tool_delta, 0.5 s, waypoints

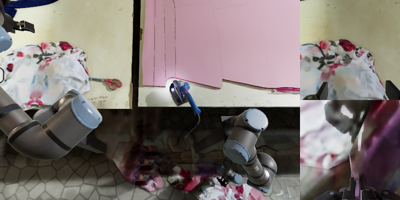R 639 1887 6, -11 98 14, -72 -17 67, 9. L -584 666 611, -1 88 47, 100 0 1, 87. Camera 1979, -1 93 37, 100 1 0

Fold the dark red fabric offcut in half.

R511511468498486494491
